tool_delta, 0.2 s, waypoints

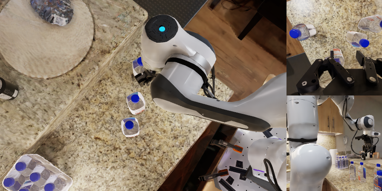R 36 897 242, 1 100 -4, -84 -1 -54, 60. Camera 1150, 0 98 20, 100 0 0

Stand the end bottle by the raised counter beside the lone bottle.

R439496517501498504501
